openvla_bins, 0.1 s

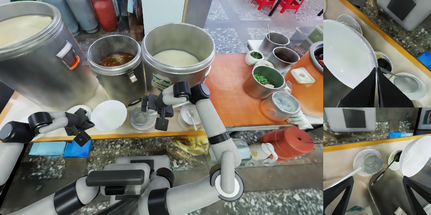R -44 25 579, -46 45 76, -89 -21 -42, 89. L -319 79 604, 30 26 92, -74 67 4, 2. Base. Camera 807, 2 -49 -87

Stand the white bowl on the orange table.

128 128 128 128 128 128 253 139 127 129 127 133 137 0 128 128 128
